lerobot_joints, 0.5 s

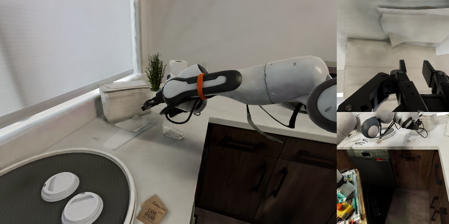R joints 10 66 21 -52 10 164 -31, 890 356 94, 60 49 -63, -57 82 10, 30. Camera 156 545 432, 83 -35 -43, -37 -93 4
{"j1.pos": 10.0, "j2.pos": 65.8, "j3.pos": 20.8, "j4.pos": -51.8, "j5.pos": 10.1, "j6.pos": 163.7, "j7.pos": -30.8, "grip.pos": 35}

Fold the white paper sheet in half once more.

{"j1.pos": 3.7, "j2.pos": 47.3, "j3.pos": 23.4, "j4.pos": -73.7, "j5.pos": 12.8, "j6.pos": 166.3, "j7.pos": -31.4, "grip.pos": 34}
